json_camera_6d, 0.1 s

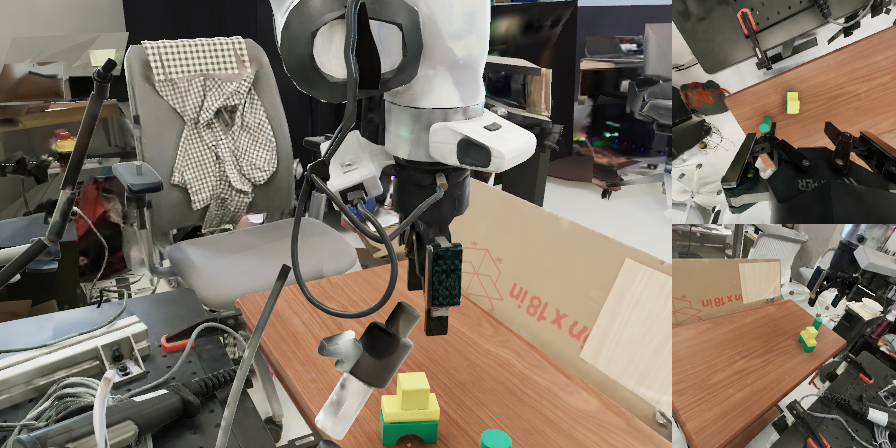R 92 89 630, 2 92 39, -9 -38 92, 85. Camera 479, 0 -93 -38
{"arm": {"position": [0.092, 0.089, 0.630], "rotation": [-0.996, 0.048, -0.074, -0.087, -0.385, 0.919], "gripper": 0.085}}

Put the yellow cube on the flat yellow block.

{"arm": {"position": [0.083, 0.083, 0.625], "rotation": [-0.997, 0.030, -0.069, -0.076, -0.373, 0.925], "gripper": 0.085}}
